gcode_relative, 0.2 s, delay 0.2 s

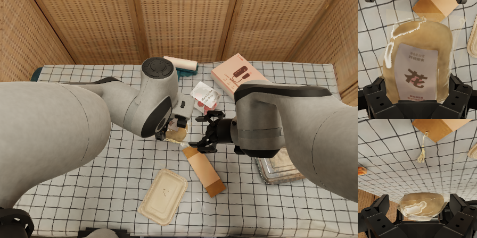R 390 -38 137, 18 77 -61, -97 23 0, 85. L 410 62 127, 0 0 -100, -98 21 0, 76. Camera 117 2 839, 41 2 -91, 5 -100 0

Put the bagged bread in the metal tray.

T1 G91 G1 X1.6 Y9.0 Z1.1
T2 G91 G1 X0.0 Y0.0 Z0.0 A0.0 B0.0 C0.0 S76.0
